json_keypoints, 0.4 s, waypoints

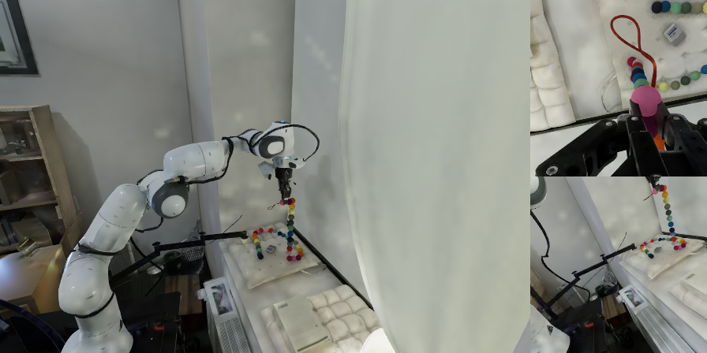R 695 251 423, 7 4 -100, 3 100 4, 17. Camera 392 -695 896, 21 92 -34, 98 -22 0
{"arm": {"points": [686.2, 246.3, 542.4, 694.3, 232.2, 422.1, 695.4, 269.0, 423.5]}}

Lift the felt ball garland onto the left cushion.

{"arm": {"points": [688.6, 244.8, 541.6, 697.2, 238.2, 421.7, 697.6, 258.2, 422.3]}}
